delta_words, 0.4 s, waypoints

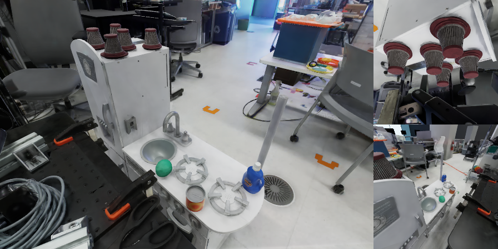R -235 59 645, -18 75 63, -96 2 -29, 87. Camera 595, 2 59 81, 100 -3 0

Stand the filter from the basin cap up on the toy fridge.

R left 3 up 6 near 12 tipnear 1 cw 1 tipleft 1
